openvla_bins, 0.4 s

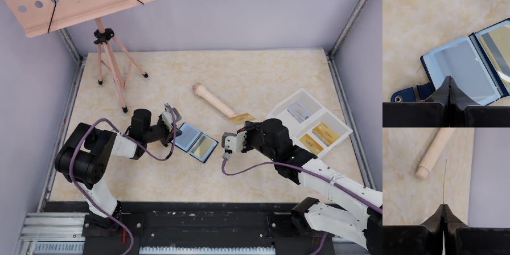R 186 -11 924, -48 -39 78, -3 -89 -46, 1. L -46 17 1056, 79 -22 57, 52 74 -44, 0. Camera 962, -3 -48 -87

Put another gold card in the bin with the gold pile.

164 119 121 109 141 163 0 128 128 128 128 128 128 0
